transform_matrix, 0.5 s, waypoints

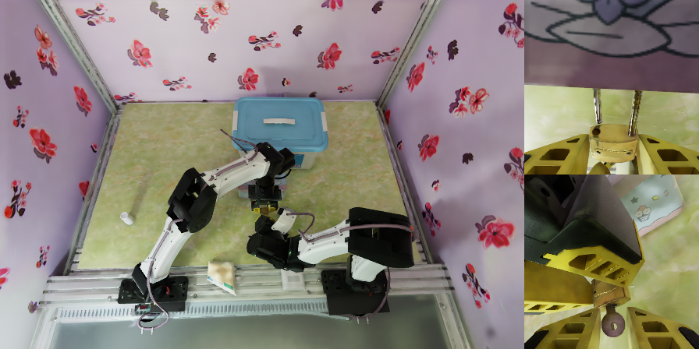R 201 -40 53, 85 19 -48, -16 -79 -60, 14. L 232 -38 54, -25 1 -97, 0 -100 -1, 28. Camera -149 1 935, 51 -4 -86, -5 -100 2
right matrix: 0.493 -0.164 0.854 0.201 -0.588 -0.787 0.189 -0.040 0.641 -0.595 -0.484 0.053; gripper: 0.014
left matrix: 0.969 -0.005 -0.246 0.232 -0.003 -1.000 0.008 -0.038 -0.246 -0.007 -0.969 0.054; gripper: 0.028

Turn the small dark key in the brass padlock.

right matrix: 0.518 -0.142 0.844 0.205 -0.266 -0.964 0.002 -0.040 0.813 -0.226 -0.537 0.056; gripper: 0.000
left matrix: 0.958 -0.003 -0.288 0.221 -0.003 -1.000 0.001 -0.039 -0.288 0.000 -0.958 0.055; gripper: 0.000
